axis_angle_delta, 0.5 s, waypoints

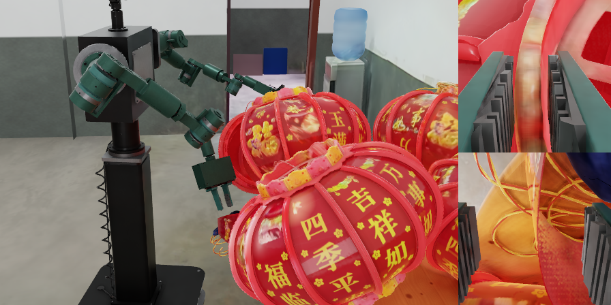R 330 -110 132, 34 -35 -87, 63 78 -7, 40. L 563 450 365, 82 -51 -26, -40 -84 37, 14. Camera 520 -1777 943, -10 93 -34, 99 10 0

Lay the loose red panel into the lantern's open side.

right position: 0.6 -0.5 -1.3; rotation: -0.88 -0.40 -0.25 0.1; gripper: 2.8
left position: 0.7 0.0 0.0; rotation: 0.03 -0.10 -0.99 2.2; gripper: 0.0
